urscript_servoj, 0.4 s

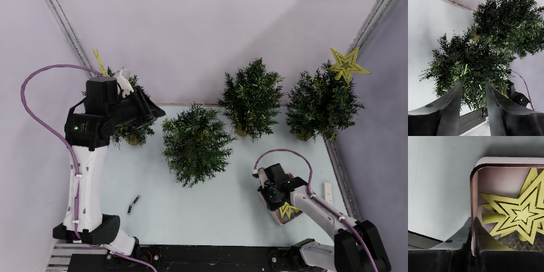R joints 22 77 40 -41 -4 -6, 194 -221 41, 18 14 -97, 48 -88 -4, 5. L joints -8 94 131 -71 19 -34, 352 187 435, 74 -43 -52, -2 -78 62, 35. Camera -82 33 980, 55 2 -84, 2 -100 -1
servoj([0.3817, 1.3362, 0.7063, -0.7185, -0.0632, -0.1103]) # right
rq_move(241) # right
servoj([-0.1331, 1.6343, 2.2864, -1.2449, 0.3367, -0.5897]) # left
rq_move(155) # left

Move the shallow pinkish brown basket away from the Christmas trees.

servoj([0.3819, 1.3422, 0.7187, -0.7138, -0.0324, -0.1139]) # right
rq_move(255) # right
servoj([-0.0117, 1.7512, 2.3451, -1.4610, 0.6743, -0.5588]) # left
rq_move(154) # left
